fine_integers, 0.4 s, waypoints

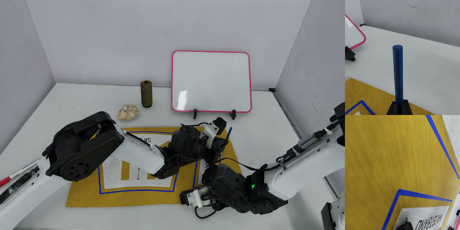R 205 -134 14, 70 25 -67, 62 25 74, 0. L 315 -203 77, 46 -88 -15, -89 -46 1, 6. Camera -178 16 620, 76 -6 -65, -5 -100 4
20498,-13369,1406,14164,20701,9028,0,31550,-20285,7729,16903,-10127,14452,579

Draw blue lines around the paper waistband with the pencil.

19370,-11910,3406,14148,21500,9478,0,31949,-20305,11729,16480,-9876,14913,0
